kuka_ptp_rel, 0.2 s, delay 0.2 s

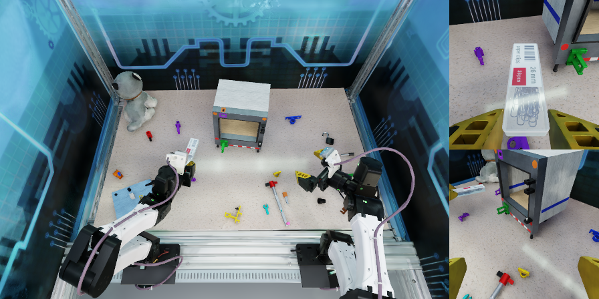R joints -15 40 31 -22 -54 -27, 244 -227 224, 68 66 -31, 70 -72 1, 93. L joints -24 63 15 25 -8 -5, 309 191 117, 89 -24 -40, -26 -97 1, 35. Camera -151 34 984, 51 1 -86, 0 -100 -1

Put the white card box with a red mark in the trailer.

L: PTP_REL {A1 -9.20, A2 4.93, A3 2.59, A4 0.41, A5 -8.90, A6 -4.55}
L: GRIP(29.7)
